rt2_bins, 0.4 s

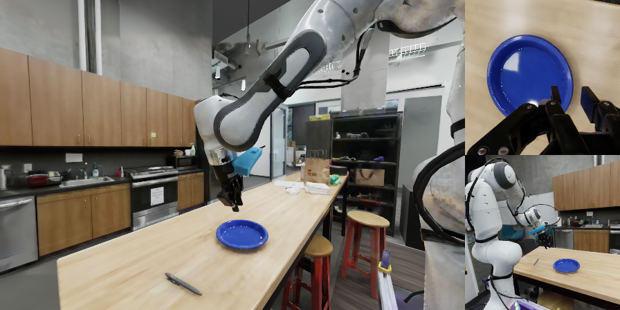R 454 -27 193, -6 -37 -93, -18 92 -36, 30. Camera 151 391 393, 61 -79 -6, -79 -62 2

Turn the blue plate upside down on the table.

0 148 148 58 49 104 135 166
